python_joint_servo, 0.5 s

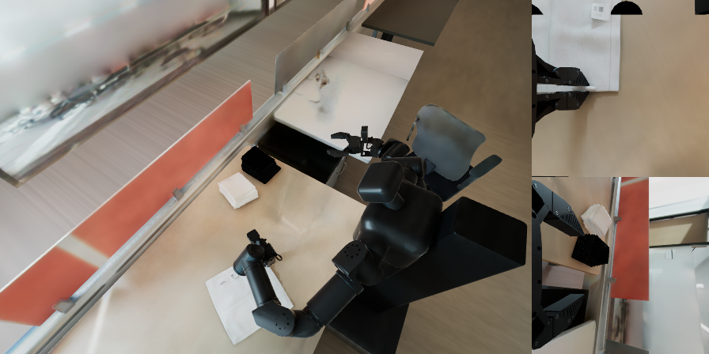R joints 33 -8 -53 -159 -37 53 32, 376 -347 272, 93 25 -28, 25 -97 0, 108. L joints -50 69 -58 -105 127 78 54, 334 301 19, 0 0 -100, -41 -91 0, 9. Camera 140 601 1268, 32 -48 -82, -83 -55 0
right.servo_j([0.571, -0.145, -0.931, -2.783, -0.652, 0.932, 0.553])
right.gripper.move(0.108)
left.servo_j([-0.865, 1.206, -1.010, -1.836, 2.220, 1.356, 0.942])
left.gripper.move(0.009)

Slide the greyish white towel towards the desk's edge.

left.servo_j([-0.951, 1.102, -1.116, -1.839, 2.471, 1.237, 1.223])
left.gripper.move(0.000)
